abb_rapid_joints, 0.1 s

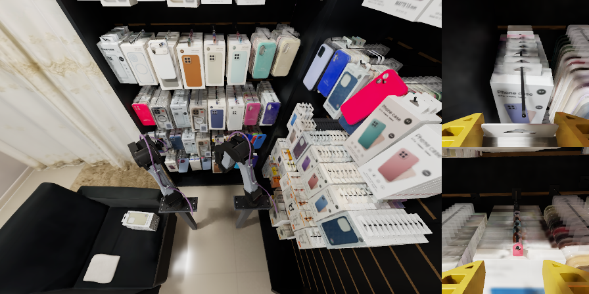R joints 37 119 34 81 37 3, 405 -27 398, 100 1 -7, 1 -100 0, 39. L joints 35 111 40 53 30 9, 421 406 392, 96 7 -27, 7 -100 0, 50. Camera -256 -7 1181, 61 -3 -80, -4 -100 2
T_ROB_R: MoveAbsJ [37.1,119.2,33.6,80.5,36.6,2.9], vmax, fine, tool0;
T_ROB_R: g_MoveTo 39.2;
T_ROB_L: MoveAbsJ [34.9,111.1,39.8,53.2,29.8,8.8], vmax, fine, tool0;
T_ROB_L: g_MoveTo 49.7;

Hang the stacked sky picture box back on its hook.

T_ROB_R: MoveAbsJ [37.2,119.2,33.4,80.4,36.8,2.6], vmax, fine, tool0;
T_ROB_R: g_MoveTo 39.0;
T_ROB_L: MoveAbsJ [34.5,111.3,40.0,53.0,29.1,8.6], vmax, fine, tool0;
T_ROB_L: g_MoveTo 43.1;
